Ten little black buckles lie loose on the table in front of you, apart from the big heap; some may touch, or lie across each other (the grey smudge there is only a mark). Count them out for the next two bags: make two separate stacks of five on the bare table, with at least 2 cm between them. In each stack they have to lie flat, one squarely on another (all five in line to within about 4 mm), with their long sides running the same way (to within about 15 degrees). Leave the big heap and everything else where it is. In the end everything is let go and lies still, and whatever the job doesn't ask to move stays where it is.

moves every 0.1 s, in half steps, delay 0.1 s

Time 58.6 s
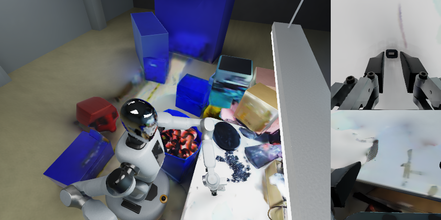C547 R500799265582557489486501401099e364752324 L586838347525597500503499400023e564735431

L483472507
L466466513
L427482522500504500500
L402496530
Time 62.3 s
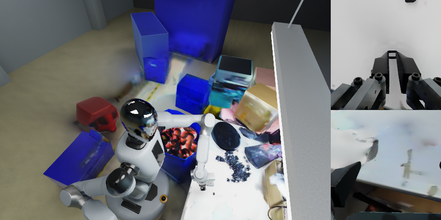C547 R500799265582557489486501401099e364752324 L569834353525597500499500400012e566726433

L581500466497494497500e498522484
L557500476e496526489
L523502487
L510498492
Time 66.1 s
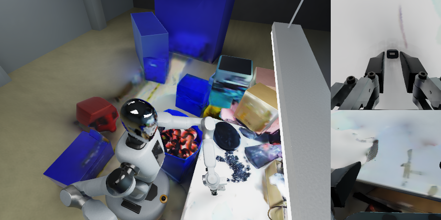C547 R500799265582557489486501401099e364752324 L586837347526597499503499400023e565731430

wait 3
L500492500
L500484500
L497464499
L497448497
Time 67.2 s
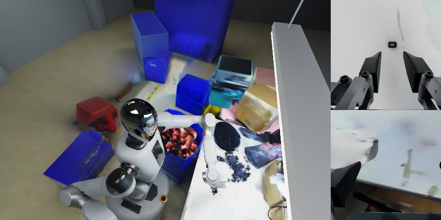C547 R500799265582557489486501401099e364752324 L583823347526597501503500400032e566725432

L486464497
L490474497
L496486500
L499494498
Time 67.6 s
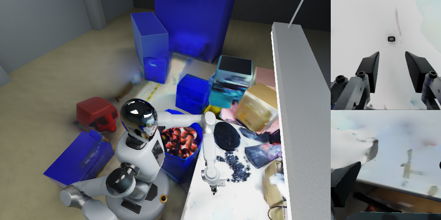C547 R500799265582557489486501401099e364752324 L581817347526597500503500400037e566724433

hold
hold
hold
hold
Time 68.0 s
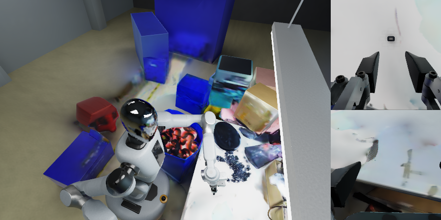C547 R500799265582557489486501401099e364752324 L581816347526597500503500400037e566723433

hold
hold
hold
hold
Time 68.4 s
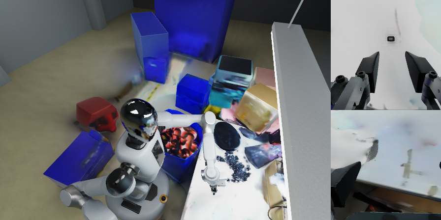C547 R500799265582557489486501401099e364752324 L581816347526597500503500400037e566723433

hold
hold
hold
hold
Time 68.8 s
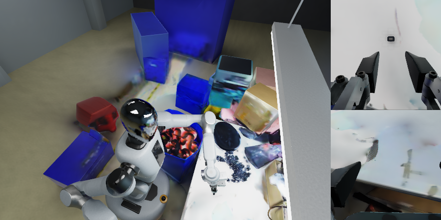C547 R500799265582557489486501401099e364752324 L581816347526597500503500400037e566723433

done
